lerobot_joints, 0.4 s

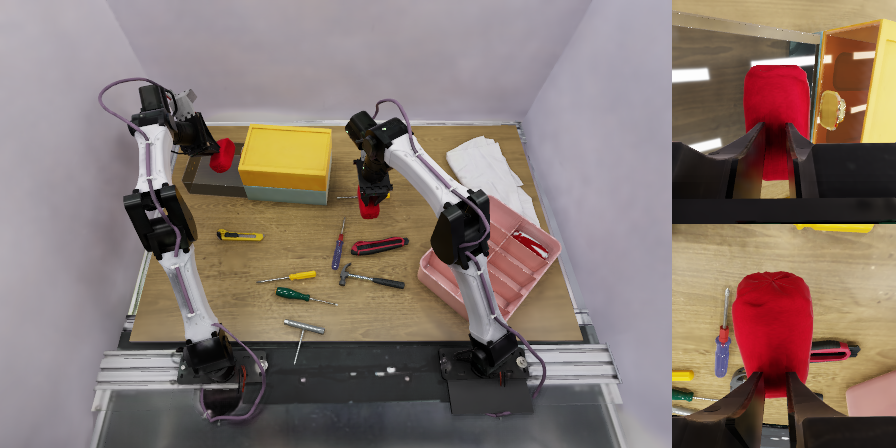R joints 32 134 133 -78 2 26, 388 -53 112, 16 6 -98, 10 -99 -5, 15. L joints 16 137 133 -53 33 -2, 553 364 136, 58 -40 -71, -3 -88 47, 14. Camera -165 43 961, 50 -1 -87, -1 -100 0
{"right_j1.pos": 31.9, "right_j2.pos": 134.4, "right_j3.pos": 132.8, "right_j4.pos": -78.2, "right_j5.pos": 2.4, "right_j6.pos": 25.5, "right_grip.pos": 18, "left_j1.pos": 15.5, "left_j2.pos": 137.0, "left_j3.pos": 133.4, "left_j4.pos": -53.4, "left_j5.pos": 32.8, "left_j6.pos": -1.9, "left_grip.pos": 16}

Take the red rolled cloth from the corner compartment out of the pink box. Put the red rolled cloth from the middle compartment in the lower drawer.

{"right_j1.pos": 33.3, "right_j2.pos": 142.4, "right_j3.pos": 144.6, "right_j4.pos": -83.9, "right_j5.pos": 5.3, "right_j6.pos": 30.4, "right_grip.pos": 0, "left_j1.pos": 15.3, "left_j2.pos": 136.1, "left_j3.pos": 132.4, "left_j4.pos": -52.0, "left_j5.pos": 35.4, "left_j6.pos": -2.6, "left_grip.pos": 0}
